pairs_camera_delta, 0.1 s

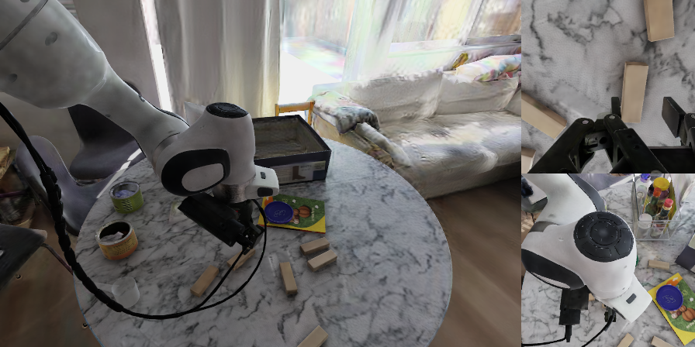R -52 167 677, 0 80 60, -77 -38 52, 46. Camera 592, 1 -82 -58

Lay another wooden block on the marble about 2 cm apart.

position x=+6 y=+4 z=+10 rotation rx=-2.0 ry=+1.6 rz=+2.3 grip=+4
